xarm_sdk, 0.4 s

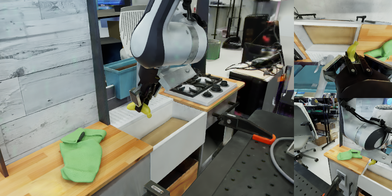R 663 -188 87, 31 -1 -95, -3 100 -2, 25. Camera 194 333 437, 59 -69 -42, -76 -65 0
arm.set_servo_cartesian([662.9, -188.0, 87.2, -178.7, 18.2, -178.0])
arm.set_gripper_position(255)

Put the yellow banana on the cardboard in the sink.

arm.set_servo_cartesian([657.8, -241.5, 71.3, -179.8, 18.9, -188.2])
arm.set_gripper_position(3)
